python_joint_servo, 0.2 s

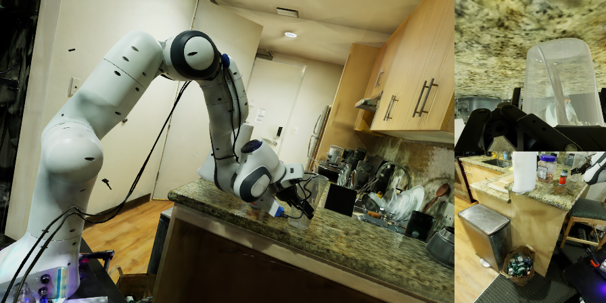R joints -10 24 -7 -126 -6 206 6, 712 -194 53, 81 -21 -55, 26 97 0, 87. Camera -211 -669 341, 71 69 -15, 70 -66 26
arm.servo_j([-0.181, 0.421, -0.117, -2.197, -0.107, 3.592, 0.101])
arm.gripper.move(0.087)

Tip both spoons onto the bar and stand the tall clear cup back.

arm.servo_j([-0.190, 0.426, -0.110, -2.188, -0.110, 3.583, 0.106])
